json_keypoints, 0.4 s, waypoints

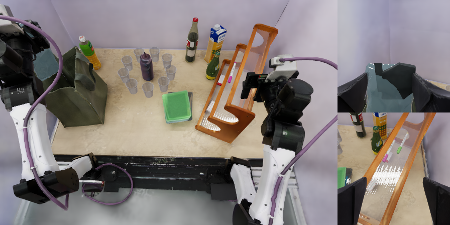R 254 -336 369, 97 -3 -24, 0 -100 9, 90. L 344 424 496, 94 30 18, 31 -95 -3, 67. Camera -144 -34 890, 46 1 -89, 2 -100 0
{"right": {"points": [137.8, -332.5, 397.3, 254.5, -280.6, 363.6, 254.1, -390.6, 373.7]}, "left": {"points": [231.8, 388.5, 473.9, 357.7, 382.8, 494.4, 330.9, 465.7, 496.8]}}

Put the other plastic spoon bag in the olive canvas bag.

{"right": {"points": [137.8, -332.6, 397.2, 254.5, -280.6, 363.7, 254.2, -390.5, 373.8]}, "left": {"points": [246.6, 402.1, 406.2, 370.9, 407.6, 429.3, 341.6, 482.5, 429.2]}}
